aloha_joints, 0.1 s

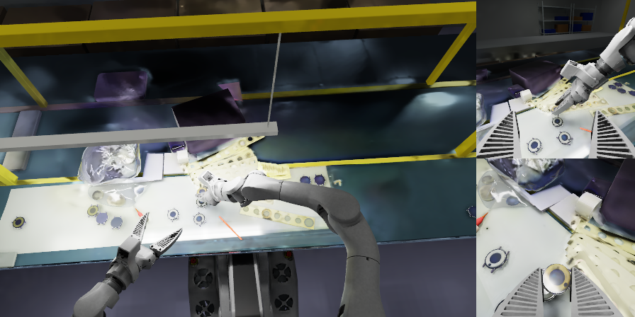R joints -2 -20 -100 -87 103 -38 -24, 587 150 71, 39 44 -81, 75 -66 0, 45. L joints 146 32 -64 -156 -62 41 -22, 392 262 270, 80 -43 -41, -48 -88 0, 119. Camera 36 36 1301, 49 -3 -87, -7 -100 0
[2.543, 0.567, -1.125, -2.721, -1.088, 0.710, -0.383, 0.99, -0.028, -0.351, -1.744, -1.512, 1.794, -0.667, -0.411, 0.37]

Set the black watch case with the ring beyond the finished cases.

[2.543, 0.567, -1.125, -2.721, -1.088, 0.710, -0.383, 1.00, -0.046, -0.268, -1.733, -1.438, 1.823, -0.674, -0.450, 0.33]
